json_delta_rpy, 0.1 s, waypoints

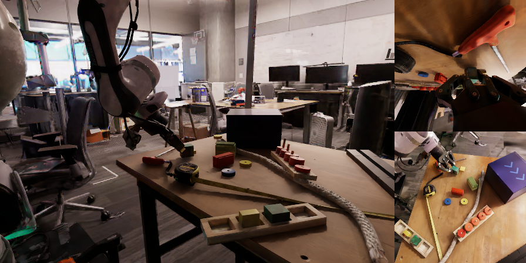R 526 309 24, 61 -20 -77, 31 95 1, 27. Camera 64 -311 258, 63 75 -22, 76 -65 -3

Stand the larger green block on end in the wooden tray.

{"arm": {"position": {"x": -5.4, "y": -21.7, "z": 60.0}, "rotation": {"roll": 1.9, "pitch": 7.5, "yaw": -0.5}, "grip": 0.00}}
